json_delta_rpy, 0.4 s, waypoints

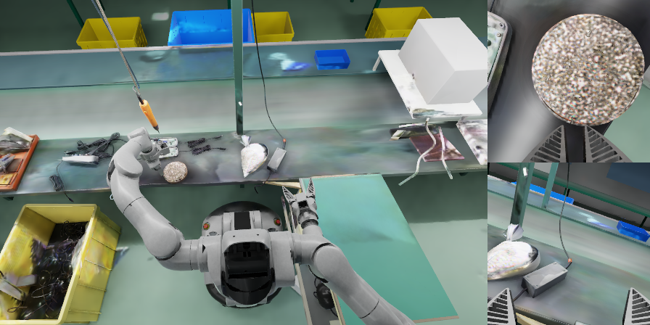R 363 -261 189, 93 -1 -36, 11 -94 31, 119. L 567 442 10, 3 -1 -100, -86 -51 -2, 18. Camera -179 12 1275, 53 -2 -85, -5 -100 0

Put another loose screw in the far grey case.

{"left": {"position": {"x": 4.8, "y": -3.4, "z": -14.3}, "rotation": {"roll": 0.2, "pitch": 0.4, "yaw": 0.0}, "grip": 0.16}}
